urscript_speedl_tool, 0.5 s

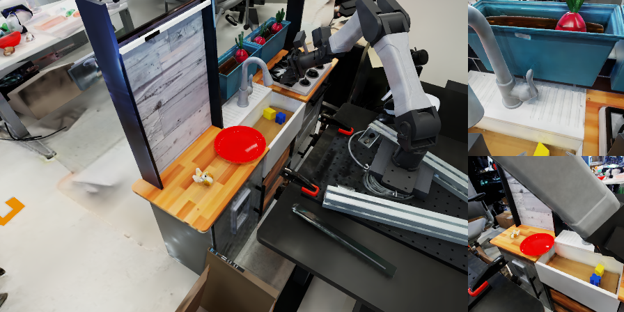R 197 675 1032, -84 47 26, 32 6 95, 41. Camera 880, 0 74 68, 100 0 0

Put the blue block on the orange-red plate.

speedl(in_tool([-0.054, -0.011, 0.003, -0.27, -0.60, 0.24]), a=5)
rq_move(83)
